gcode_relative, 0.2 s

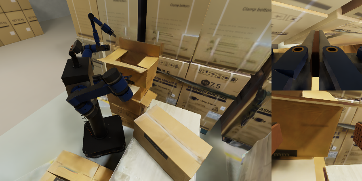R 351 -18 507, 75 64 -19, 67 -73 15, 75. L 330 675 637, 73 -6 -68, 51 -62 60, 0. Camera 195 -957 1150, 18 73 -66, 97 -24 0

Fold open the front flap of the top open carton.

T1 G91 G1 X2.7 Y4.3 Z-1.3 A0.1 B0.4 C0.0 S36.3
T2 G91 G1 X2.0 Y2.4 Z1.6 A0.3 B0.8 C0.0 S0.0
